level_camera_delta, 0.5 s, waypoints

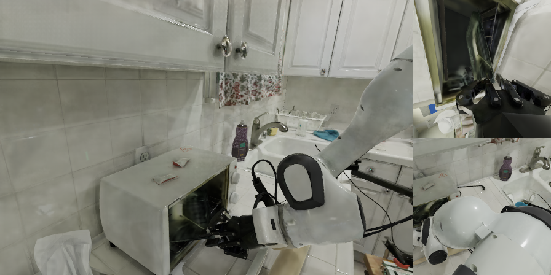R 18 406 445, -78 51 35, 51 85 -10, 28. Camera 471, 1 29 96, 100 -4 0

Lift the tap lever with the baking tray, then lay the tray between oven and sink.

R492485507504498514501
